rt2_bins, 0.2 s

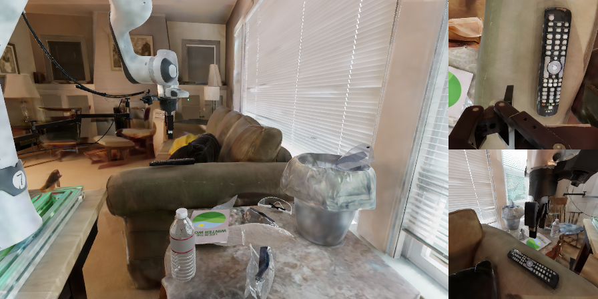R 352 507 292, -1 3 -100, -5 100 3, 78. Camera 326 -478 483, 26 93 -25, 96 -27 2

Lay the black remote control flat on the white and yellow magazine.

0 128 133 122 127 128 126 29
